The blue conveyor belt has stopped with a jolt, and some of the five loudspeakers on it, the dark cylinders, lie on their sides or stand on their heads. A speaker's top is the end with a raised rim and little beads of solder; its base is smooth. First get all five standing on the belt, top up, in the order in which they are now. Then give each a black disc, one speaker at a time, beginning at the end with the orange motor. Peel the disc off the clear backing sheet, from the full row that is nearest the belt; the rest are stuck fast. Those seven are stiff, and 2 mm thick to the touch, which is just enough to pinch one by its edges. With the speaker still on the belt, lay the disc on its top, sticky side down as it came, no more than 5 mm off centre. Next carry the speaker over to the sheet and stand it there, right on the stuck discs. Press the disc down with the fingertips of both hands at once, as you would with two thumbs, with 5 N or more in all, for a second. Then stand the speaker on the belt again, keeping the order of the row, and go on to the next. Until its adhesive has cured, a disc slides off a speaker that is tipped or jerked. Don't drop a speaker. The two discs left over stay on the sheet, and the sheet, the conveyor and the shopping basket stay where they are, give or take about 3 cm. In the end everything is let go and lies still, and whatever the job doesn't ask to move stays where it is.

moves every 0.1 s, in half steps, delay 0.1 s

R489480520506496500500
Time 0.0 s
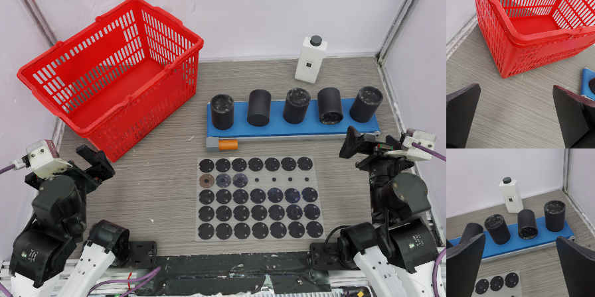C561 R580662348515494599597518486088 L414672339470523593589472536088

R478460541515492499500
R469460585515490494500
R466464619515488488500
R474490645511490485500
R477506655510488482500
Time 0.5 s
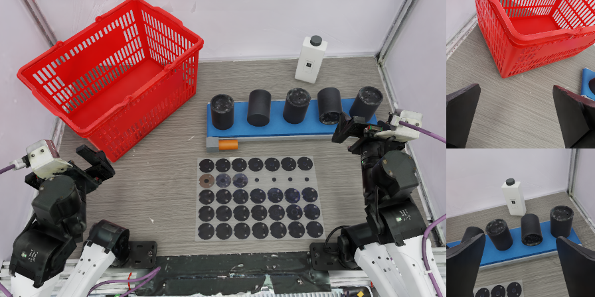C561 R577663362513497599598514487088 L414672339470523593589472536088

R485520645515488482500
R492524637520486484500
R504536620524488485500
R512542608526490486500
R515552585523492487500
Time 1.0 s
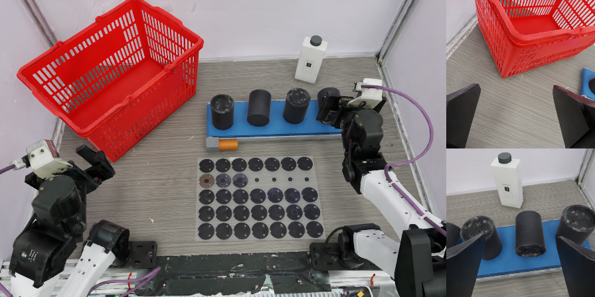C561 R577685390510510599599503490088 L414672339470523593589472536088

R518562572520494490500
R513558542513496492500
R511552525506496494500
R502506511512496496500
R501474511516496497500
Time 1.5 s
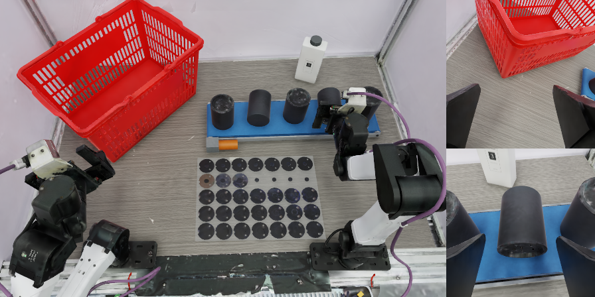C561 R580710399509518598600499491088 L414672339470523593589472536088

R499458508518498498500
R499460508516498497500
R500464506514498496500
R500466506514498496500
R500468506513498498500
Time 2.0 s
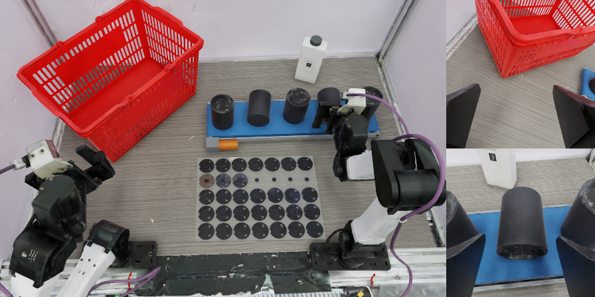C561 R580709399509516598600499492088 L414672339470523593589472536088

R501476504509498499500
R501484503
R500490500
R500494500
hold
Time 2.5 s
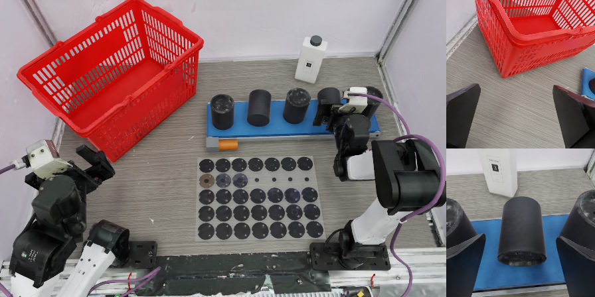C561 R580706400508511599600498492088 L414672339470523593589472536088

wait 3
R501508503
R502514507
R502526518
R503540528
R504556537
R504556544
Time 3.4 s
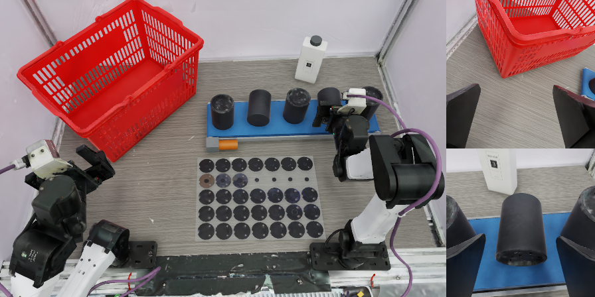C561 R581710401508513599600498493088 L414672339470523593589472536088

R504546539500500500500
R502544530498500499500
R501522522
R502506520
R501498517
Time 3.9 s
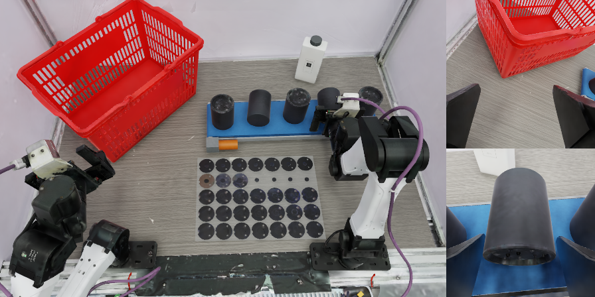C561 R581721404508518598600498492088 L414672339470523593589472536088

R501494517
R501496515
R500498513
R501500511
R500504506
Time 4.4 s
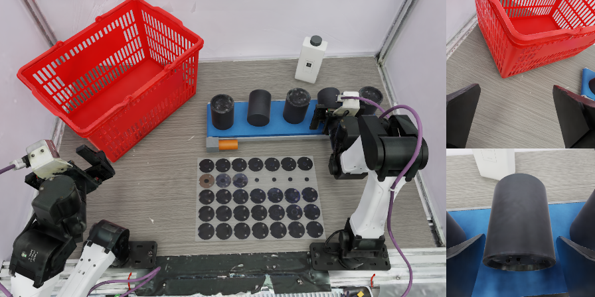C561 R581720406508516598600498492088 L414672339470523593589472536088

R499504502
hold
hold
hold
R500500500498500499471
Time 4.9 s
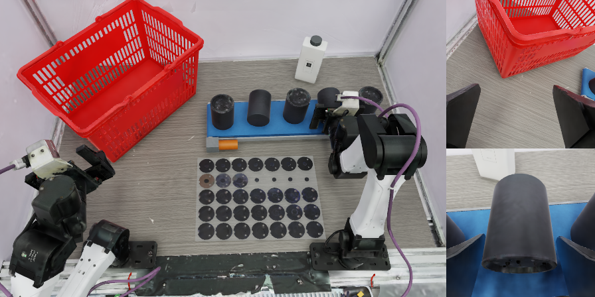C561 R581721406508516598600498492088 L414672339470523593589472536088

R500500500498500499471
R500500500500500500479
R503502499497502501487
R503502499497502501487
R503502499497502501487
R499492496494500500490
R498482493489498501490
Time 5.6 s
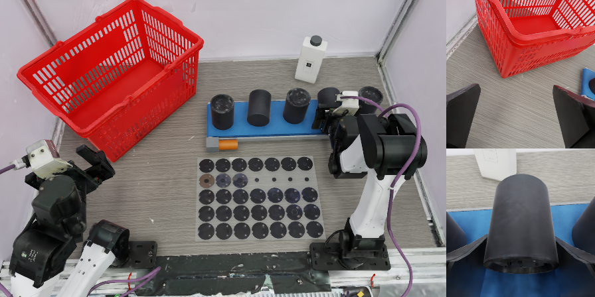C561 R581721406507516598600498493072 L414672339470523593589472536088

R491448490484488492490
R485416489480476485490
R486410491474454466490
R487414496471434450490
R490450492462422438490
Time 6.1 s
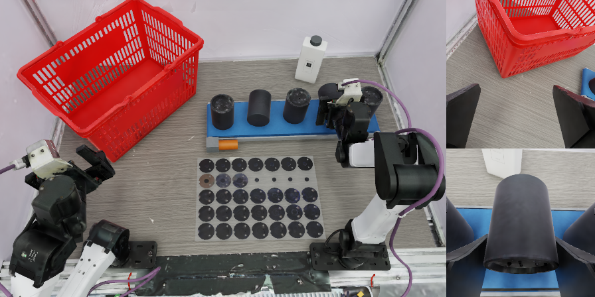C561 R581710405499527596599489504072 L414672339470523593589472536088

R487490481449416432490
R487512470443416430490
R490512467444416428490
R496508467444414428490
R503514467440414427490
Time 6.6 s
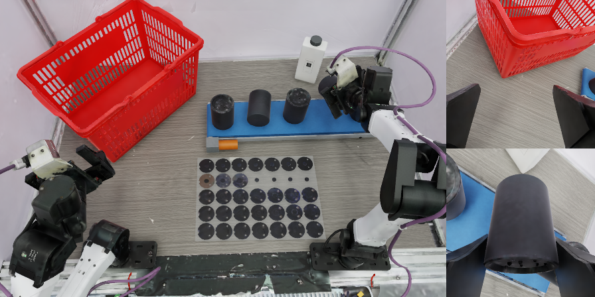C561 R584701407478556580577459549072 L414672339470523593589472536088

R505516461436414428490
R505516455432412426490
R501514452430412426490
R496512450429410428490
R491514451427410429490
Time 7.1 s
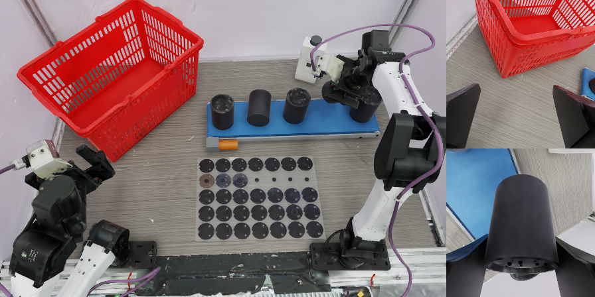C561 R587698409481587545524459588072 L414672339470523593589472536088

R496514450427412429490
R496520461434422433490
R496526469440430440490
R495542484461452459490
R494554498480470478490
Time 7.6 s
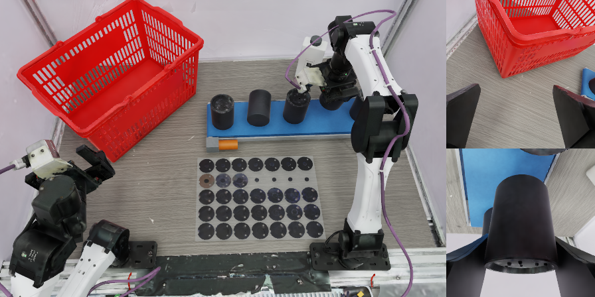C561 R583701411504599512469490594072 L414672339470523593589472536088

R499554491487486489490
R502556488489494494490
R501548484487496496490
R502546482485496495490
R503536480485498495490
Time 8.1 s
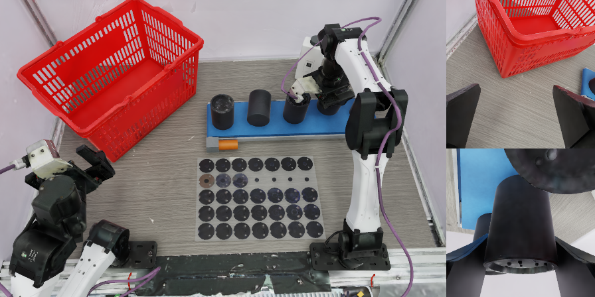C561 R582708412508599508461495592072 L414672339470523593589472536088

R501530477487498496490
R502524475487498496490
R502520475487498496490
R502518475487498496490
R502516475489498496490
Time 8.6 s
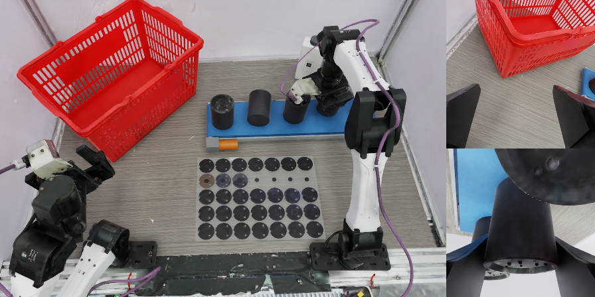C561 R582710413508599508460496592072 L414672339470523593589472536088

R502516475489498496490
R501514479490498499490
R498504489494498498490
R497498495
R497498495
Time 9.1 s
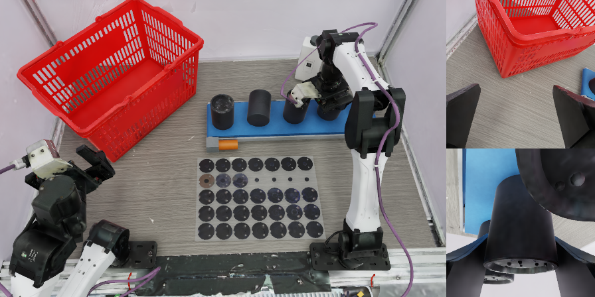C561 R583712410509599504460500592072 L414672339470523593589472536088

R497498497
hold
hold
hold
hold
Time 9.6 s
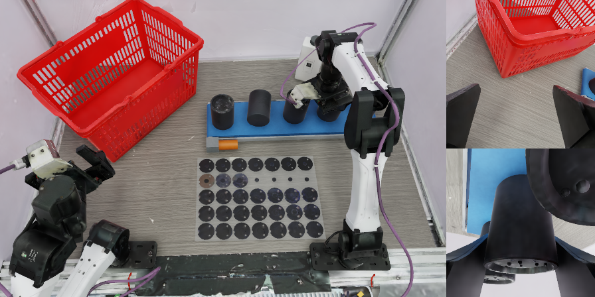C561 R582712410510599503459501591072 L414672339470523593589472536088

hold
R499498502502502501517
R499498502502500501517
R501498503502500501515
hold
hold
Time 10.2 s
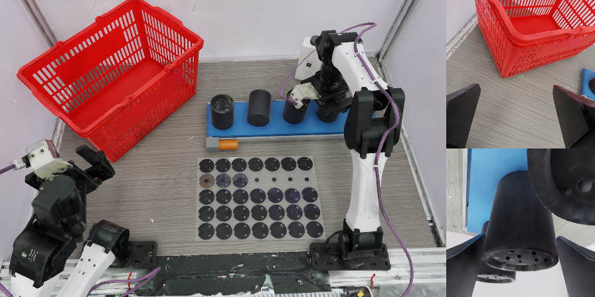C561 R582712410510599503459502591087 L414672339470523593589472536088

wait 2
R497482501506500502500
R497462501510500501500
R499430497516502503500
R497396495524504504500
R484388490525522508500
R470396488521538513500
R442426485518568523500
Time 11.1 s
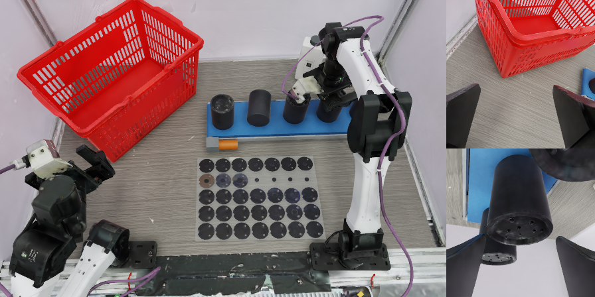C561 R582701410510599511462493592087 L414672339470523593589472536088

R419458479515590530500
R402482471511606537500
R395492469509616541500
R391496472509622541500
R389500473507624541500
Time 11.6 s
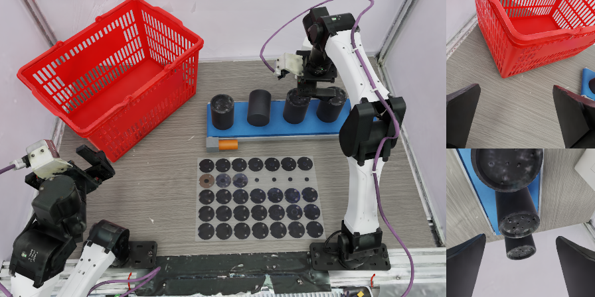C561 R567691407503598521511479597087 L414672339470523593589472536088

R383504477507626541500
R378504480507626541500
R379508489508628539500
R382510498511628537500
R389524517511628537500
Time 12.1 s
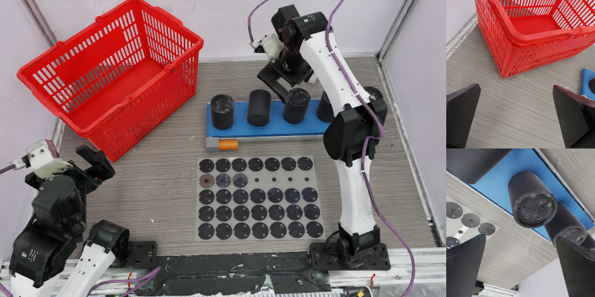C561 R544689403498596527572482567087 L414672339470523593589472536088

R394536532512626538500
R409558556512618538500
R421576570513610536500
R452576560509582524500
R478570545504556512500
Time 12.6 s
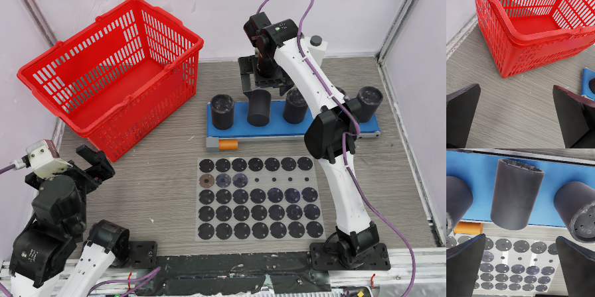C561 R527698407501595531600496509087 L414672339470523593589472536088

R490540530504534506500
R497524522505520504500
R500522519504514501500
R501522517504510499500
R501518515504508499500
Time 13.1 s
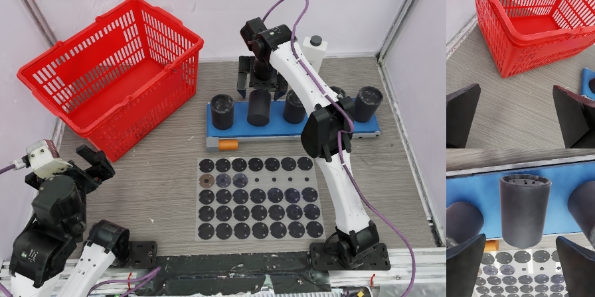C561 R525703409502595531600500493087 L414672339470523593589472536088

R503518516503508499500
R502510513504506499500
R502504513
R501504509
R503506503
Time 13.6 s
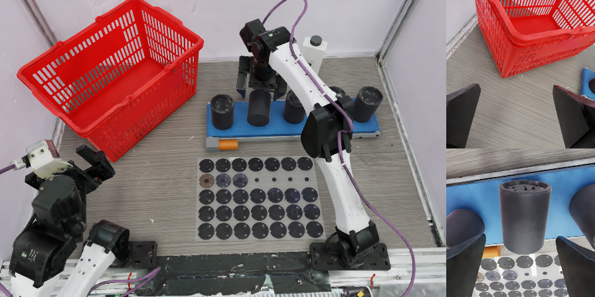C561 R525705411503594533599500490087 L414672339470523593589472536088

R503506499
R501506496
R501502496
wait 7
R503504505500500500500
R504506512504500501500
R500510513503500499500
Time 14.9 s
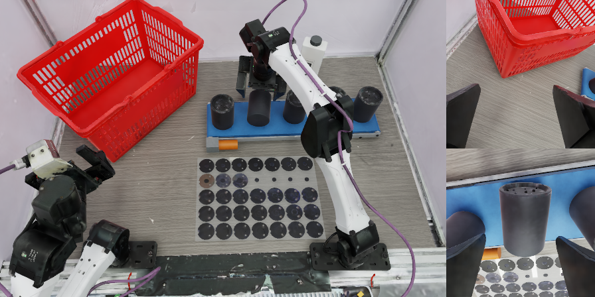C561 R525705412503594533599500489087 L414672339470523593589472536088

R494512513501500498500
R493526527504500501500
R491542539505500504500
R497558533
R500572530503500503500
